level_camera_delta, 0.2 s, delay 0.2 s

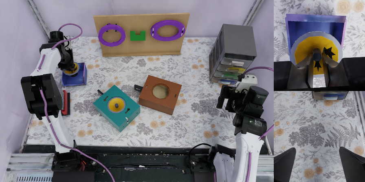R 376 770 397, 12 56 82, 99 1 -14, 79. L -357 858 632, -5 89 46, 99 -1 13, 16. Camera 972, -1 87 50, 100 2 0

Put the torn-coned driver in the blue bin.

R500500500500500500501 L499546504502501499484
